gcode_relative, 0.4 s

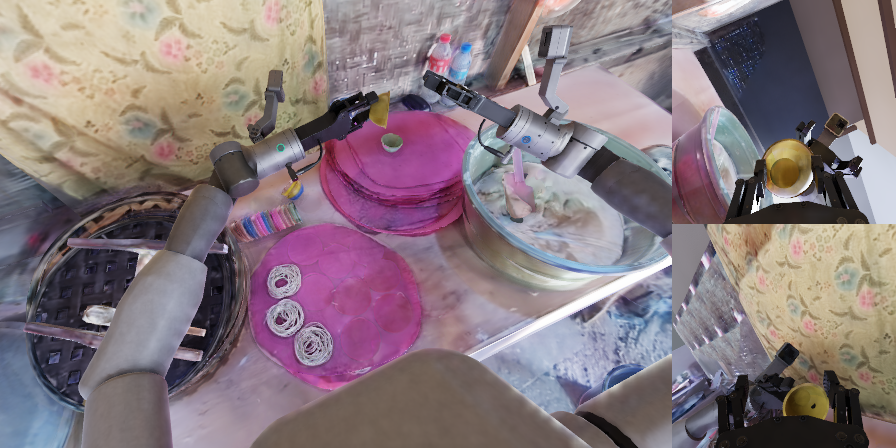R 494 -297 392, 66 70 27, 73 -52 -45, 72. L 543 -217 330, 6 -98 17, -32 14 94, 44. Camera 105 32 711, 51 -22 -83, -39 -92 0

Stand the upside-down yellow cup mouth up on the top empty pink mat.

T1 G91 G1 X0.1 Y-0.1 Z-1.1 A0.1 B0.3 C0.0 S72.1
T2 G91 G1 X-5.4 Y-7.0 Z16.7 A-5.9 B3.8 C0.4 S38.1
